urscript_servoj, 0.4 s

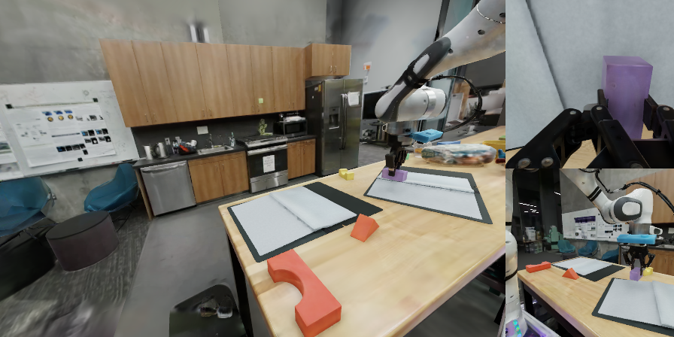R joints -16 5 -26 -126 3 132 -41, 403 -358 78, 0 1 -100, 6 100 1, 31. Camera 152 499 369, 81 -51 -30, -56 -82 -10
servoj([-0.2856, 0.0800, -0.4476, -2.2054, 0.0530, 2.2973, -0.7107])
rq_move(160)

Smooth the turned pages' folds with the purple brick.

servoj([-0.3468, 0.0000, -0.5027, -2.2999, 0.0042, 2.3300, -0.8736])
rq_move(255)
